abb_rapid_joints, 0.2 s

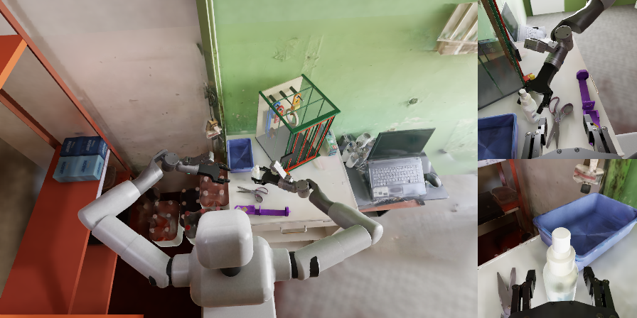R joints 66 69 -95 -100 69 -7 18, 486 -133 75, 54 78 -32, 83 -57 0, 63. L joints -118 50 122 -99 -87 4 -51, 399 12 241, -6 -91 -41, -100 7 -1, 50. Camera -133 -25 1241, 52 -1 -85, -5 -100 -1
T_ROB_R: MoveAbsJ [65.7,68.7,-94.9,-99.5,68.9,-7.0,18.0], vmax, fine, tool0;
T_ROB_R: g_MoveTo 63.3;
T_ROB_L: MoveAbsJ [-118.1,50.2,121.6,-98.9,-87.2,3.9,-51.0], vmax, fine, tool0;
T_ROB_L: g_MoveTo 50.0;

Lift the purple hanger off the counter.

T_ROB_R: MoveAbsJ [65.8,70.5,-94.9,-100.5,68.9,-7.2,18.8], vmax, fine, tool0;
T_ROB_L: g_MoveTo 50.3;
